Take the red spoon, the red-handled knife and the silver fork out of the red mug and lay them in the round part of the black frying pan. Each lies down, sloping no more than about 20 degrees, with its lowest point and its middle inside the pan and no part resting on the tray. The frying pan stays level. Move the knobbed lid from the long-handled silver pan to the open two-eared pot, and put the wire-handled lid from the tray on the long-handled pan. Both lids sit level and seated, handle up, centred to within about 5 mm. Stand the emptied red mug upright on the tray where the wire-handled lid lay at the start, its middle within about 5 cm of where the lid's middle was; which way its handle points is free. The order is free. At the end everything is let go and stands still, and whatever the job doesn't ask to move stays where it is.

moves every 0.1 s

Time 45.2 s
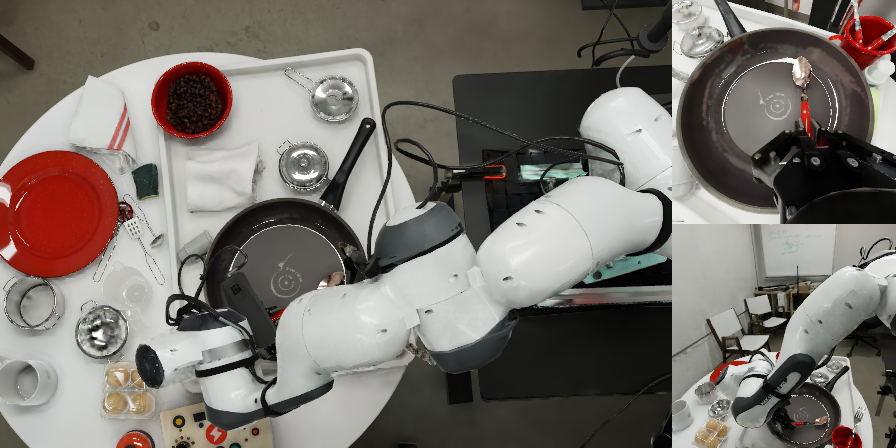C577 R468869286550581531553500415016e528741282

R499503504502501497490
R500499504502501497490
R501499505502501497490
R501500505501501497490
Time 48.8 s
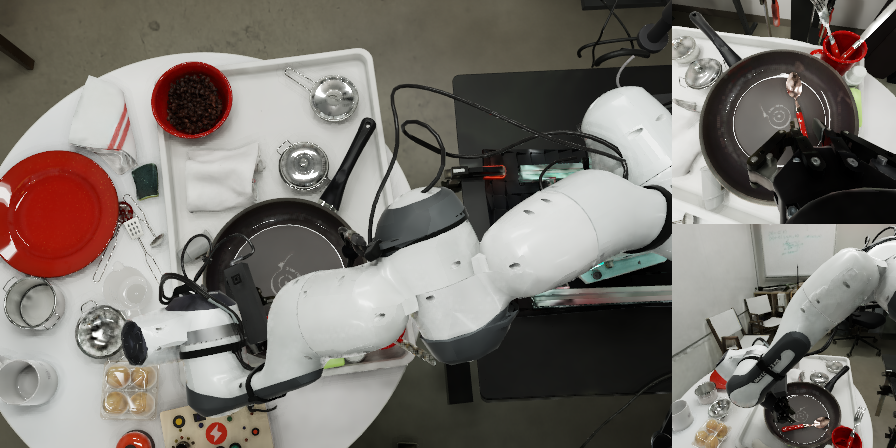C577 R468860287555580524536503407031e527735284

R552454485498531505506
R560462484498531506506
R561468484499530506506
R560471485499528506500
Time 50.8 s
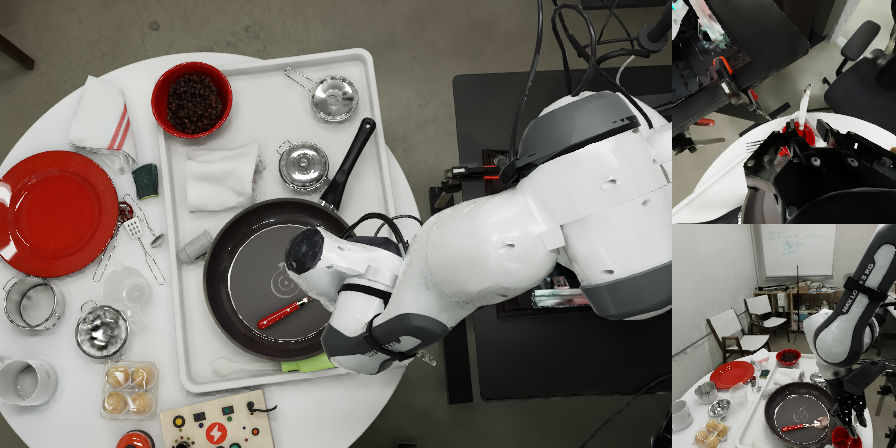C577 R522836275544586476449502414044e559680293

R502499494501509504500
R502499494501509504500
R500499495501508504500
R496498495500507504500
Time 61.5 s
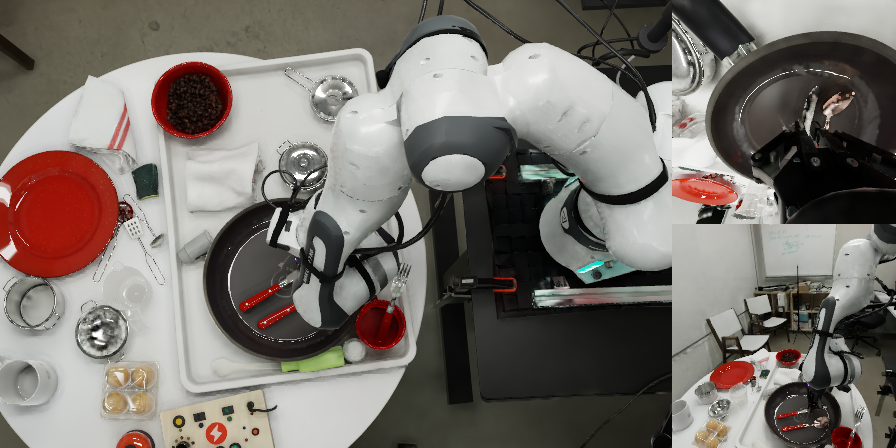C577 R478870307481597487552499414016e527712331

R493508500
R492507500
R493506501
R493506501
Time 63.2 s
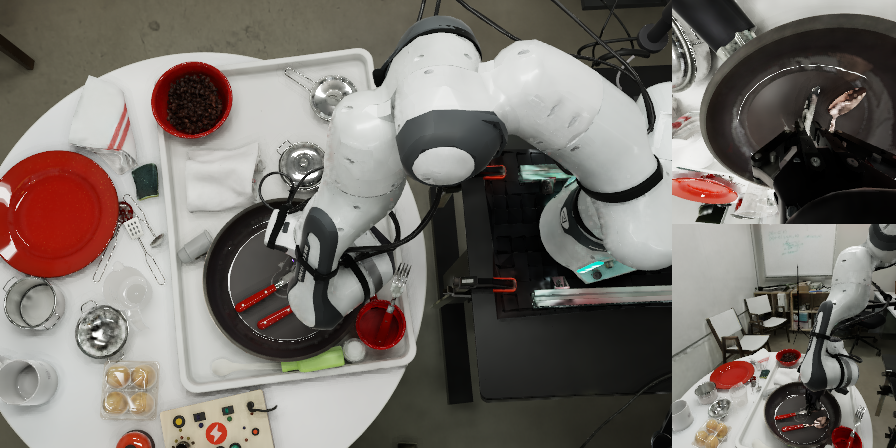C577 R476873306480597487552500415016e525717334

R501498501500500500515
R501498501500500500515
R502498501500500500515
R502498501500500500506
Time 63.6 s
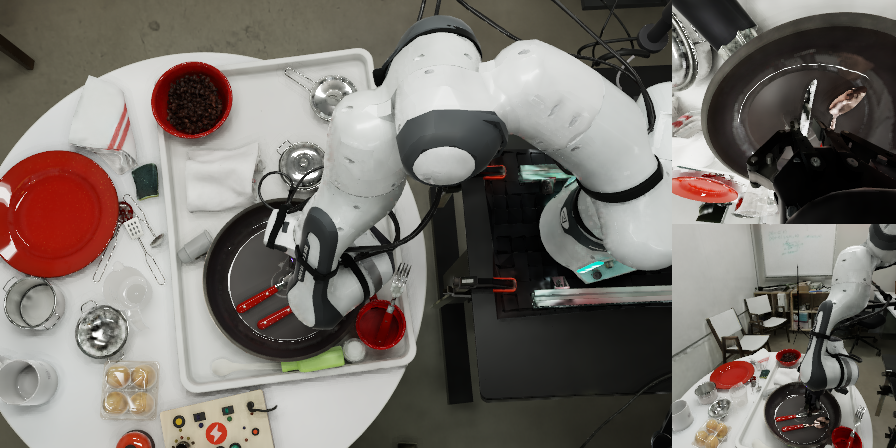C577 R476873307479597487552500415031e525716334

R503499500
R503499500
R503500500
hold
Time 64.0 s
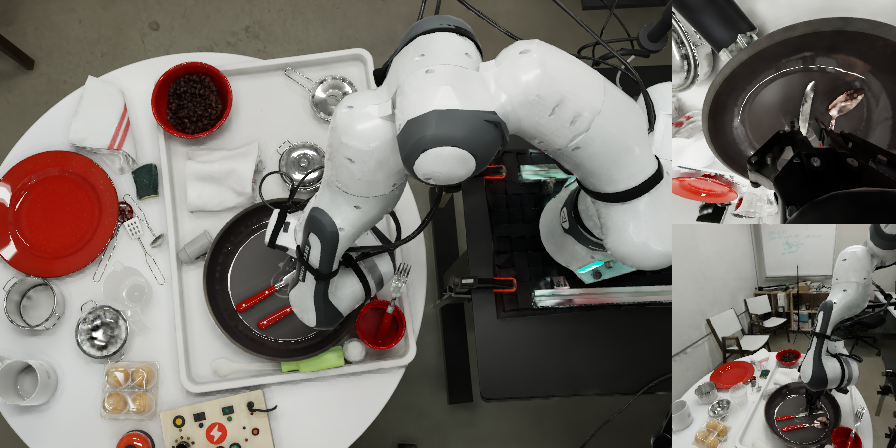C577 R477872307479597487552500415031e525716334

hold
hold
hold
R500487499503497498500
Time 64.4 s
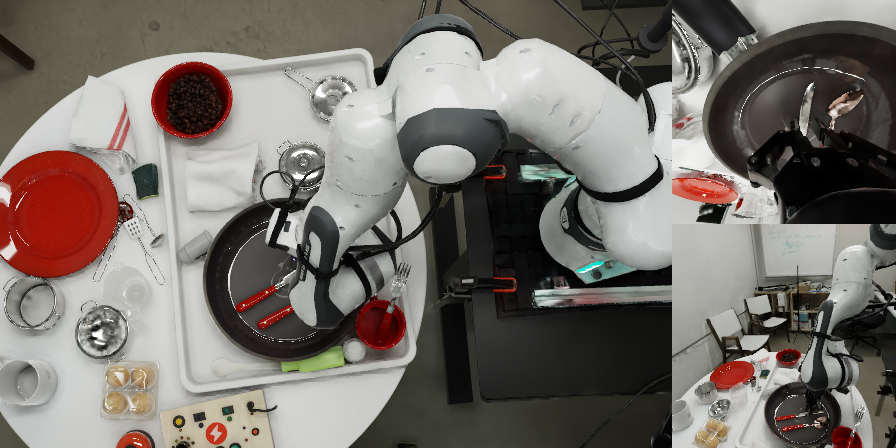C577 R477872307480597487552500415031e526715332

R501475499506493495500
R506464498509489492500
R504459493508490493500
R506450487509489493500
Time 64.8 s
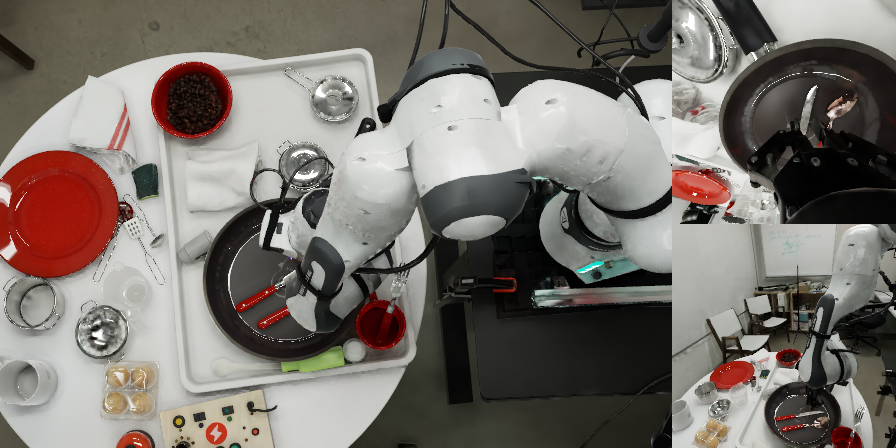C577 R478868309486599493559503419031e529707317

R508459486507492494500
R521460489509490491505
R530460489511488488505
R542459487514486486508
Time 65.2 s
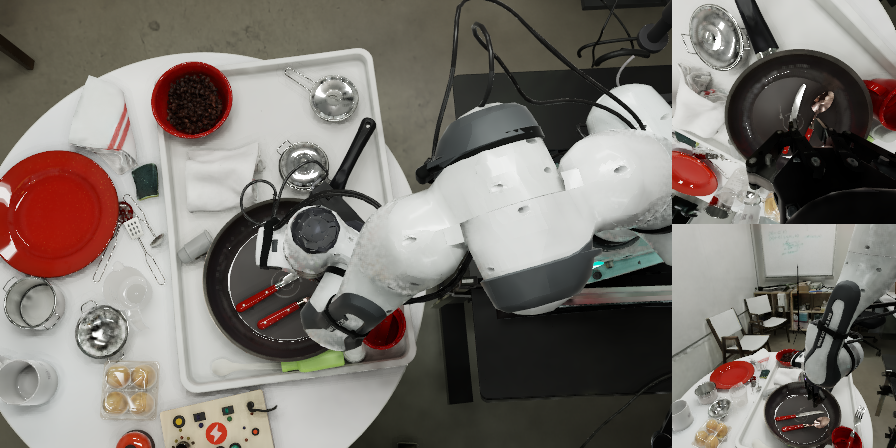C577 R482854305495600503569506428036e542695294

R549457482515484486505
R553456477516484487508
R555457477516484487505
R552462479515485488507
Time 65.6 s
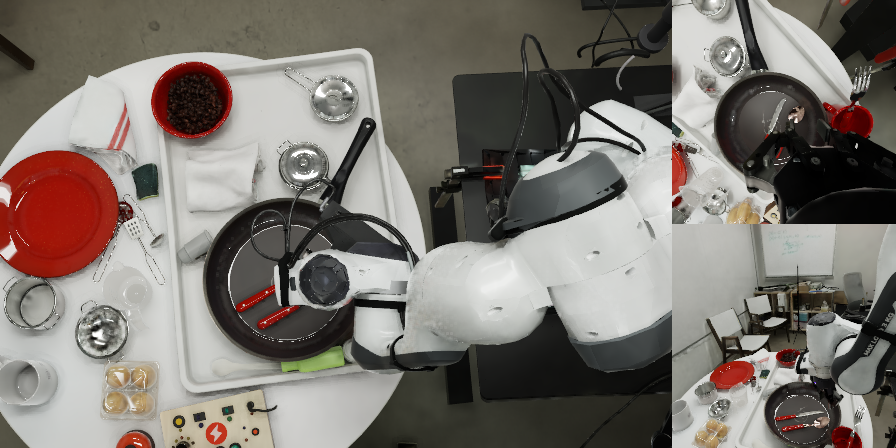C577 R497843299506598519582506442046e560687280

R547468481514486489500
R536475486511488491500
R530481488510490492500e528488497
R524486490509491493500
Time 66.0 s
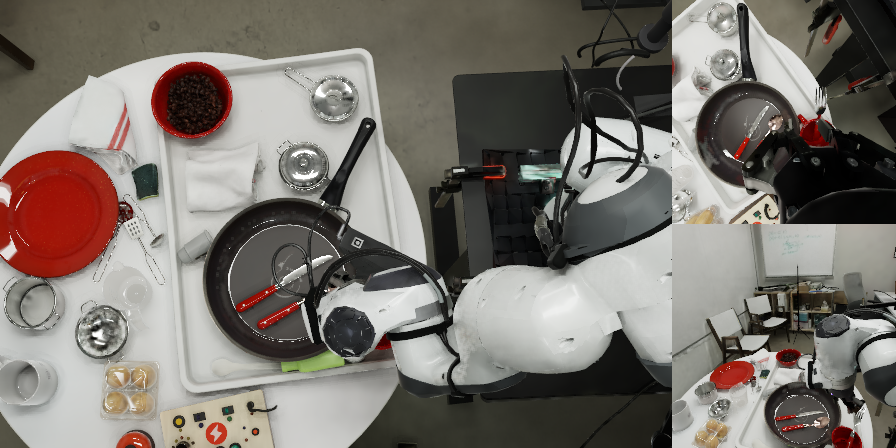C577 R511838295513594532589503454049e572683276

R520488490508492494500
R516490491506494496500
R511490491505495497500
R508491492505496498500
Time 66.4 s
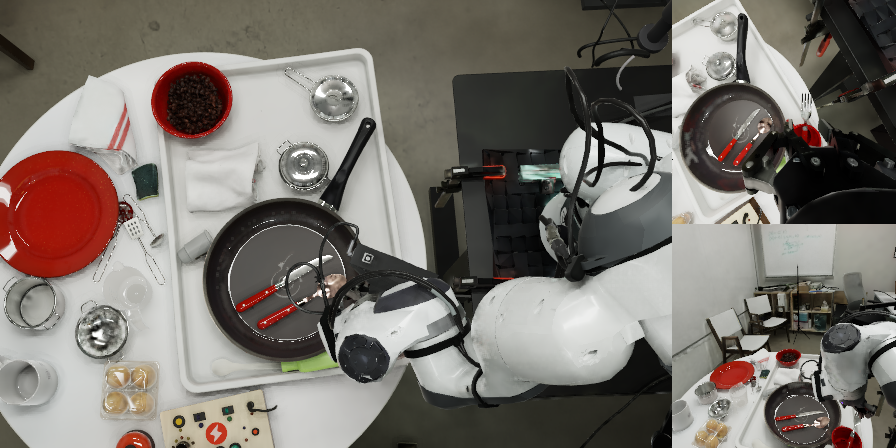C577 R517838293515591538592501460049e575682275

R505491493504497498500
R503492493504497499500
R502493494503498499500
R502493494503498499500
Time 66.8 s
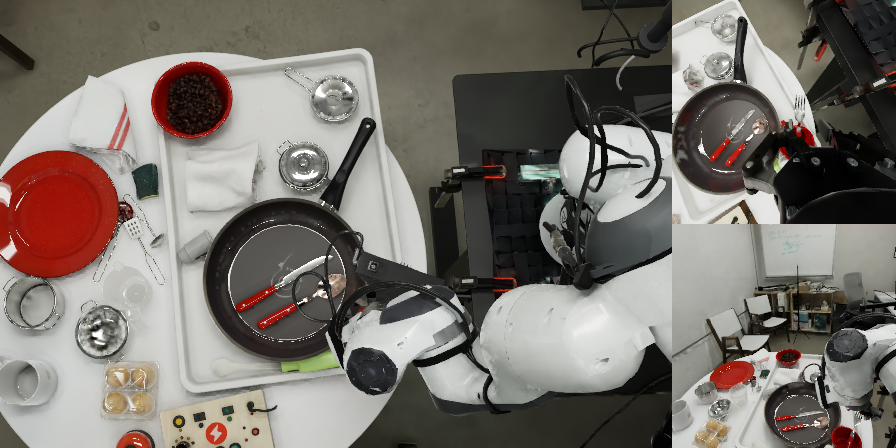C577 R521838292517590541593499464049e577682274

R501493493503498499500
R499493494503498500500
R496493494
R495493495
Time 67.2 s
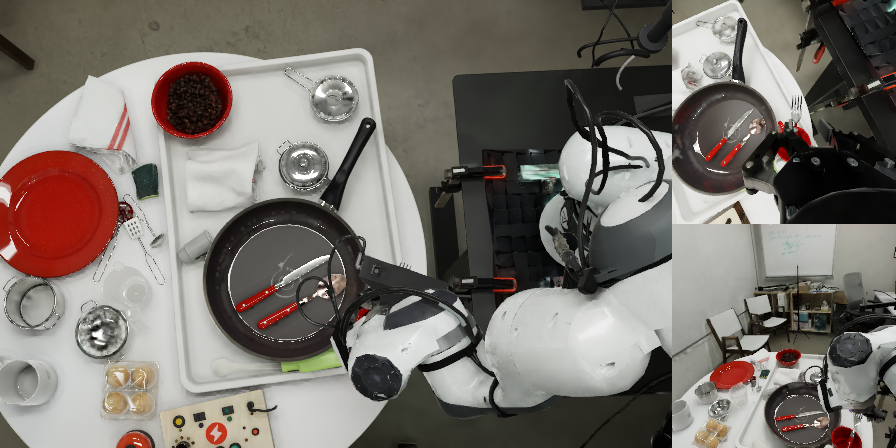C577 R523837291517589543594499466049e578682273

R494493496
R493493496
R493493496
R493494496
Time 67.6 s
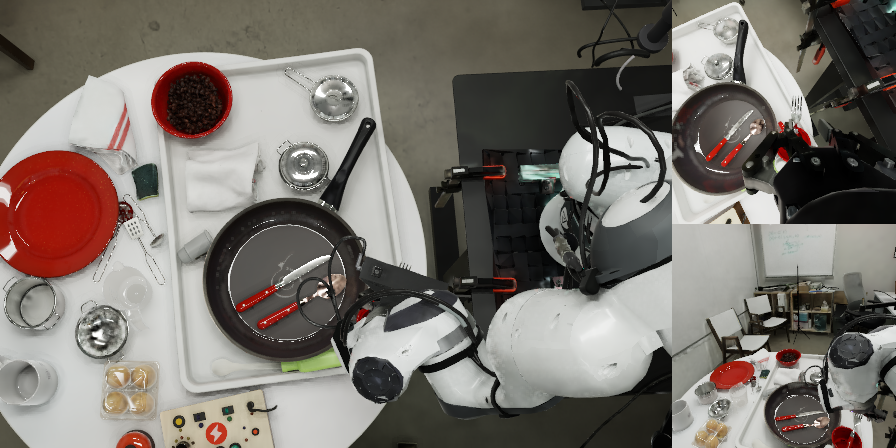C577 R523837291516589544594499466049e578682273

R494495495
R495496496
R497498498
hold
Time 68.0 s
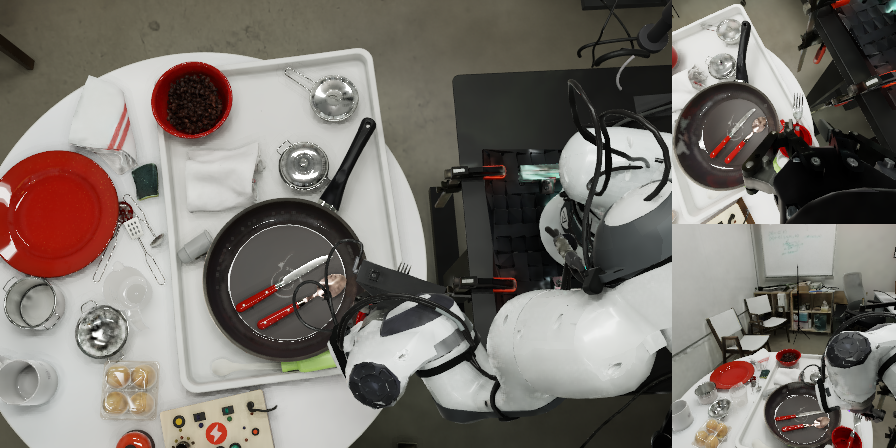C577 R521836290516588544594500466049e579682273

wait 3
R501511506
R503520511
R504531517500499500500
R503539520
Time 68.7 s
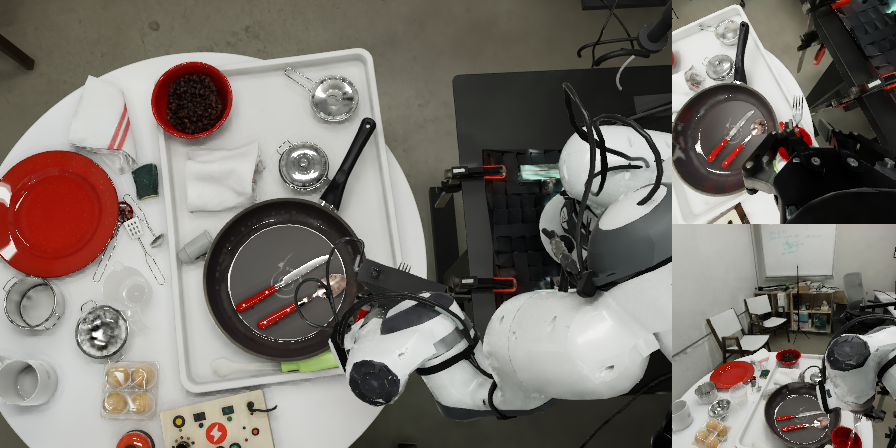C577 R522838292517588545594500465049e577684272

R502540519499498501500
R501537518
R500532515499497501500
R500528512498497500500
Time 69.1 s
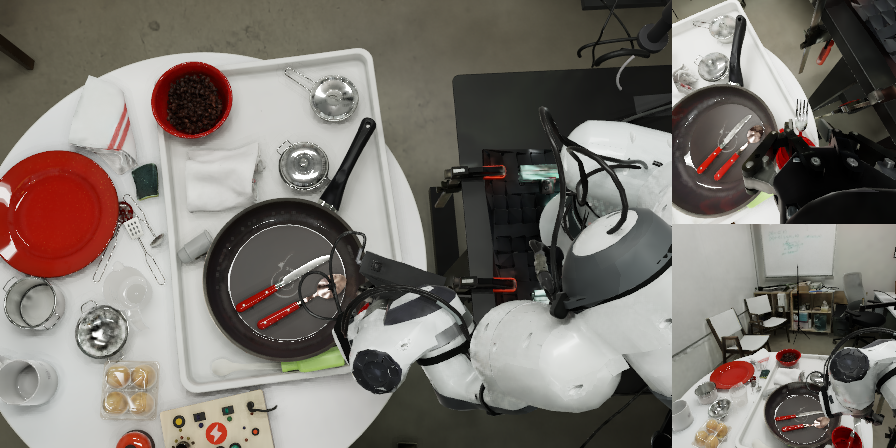C577 R523846296516587546594500466049e573689268

R499522508498498500500
R499520507
R498518506498498501500
R498518505498498501500
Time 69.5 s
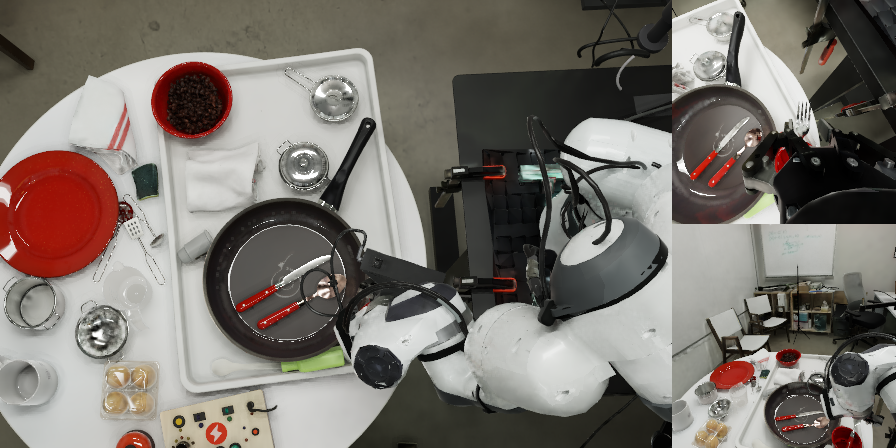C577 R524849298517587546594500467049e571691267

R498517505498498501500
R498518505
R498518506
R497516505
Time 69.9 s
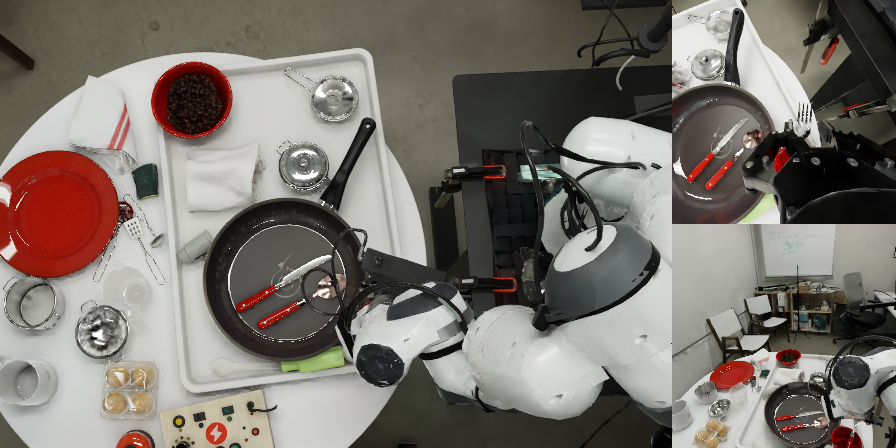C577 R524851299516587546595500467049e570693266

R497514504
R497512503
R497511501497499501500
R497510501497499501500
